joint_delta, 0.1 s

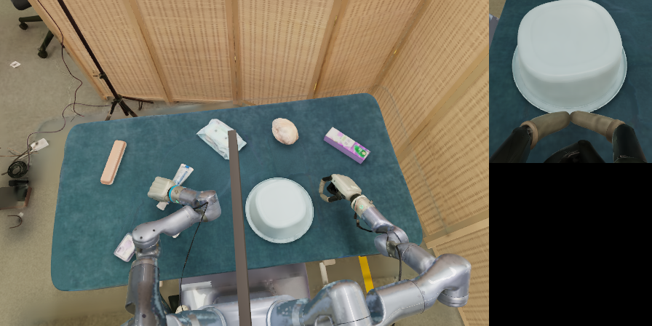R joints 9 -70 38 -86 -105 22 40, 388 -304 111, -4 67 -74, 100 5 0, 0, tips 7 103 104, -4 108 139, -13 81 90, -30 76 87, -48 78 84. L joints -69 -110 -53 -57 -17 97 54, 477 239 74, 36 -24 -90, 51 86 -3, 25, tips 5 93 117, 23 118 140, 29 76 97, 41 77 77, 57 76 69. Camera 19 -9 1231, 42 -3 -91, -9 -100 -1

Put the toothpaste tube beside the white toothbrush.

Ri500500500 L499500501501496502499489t500500501i500500500
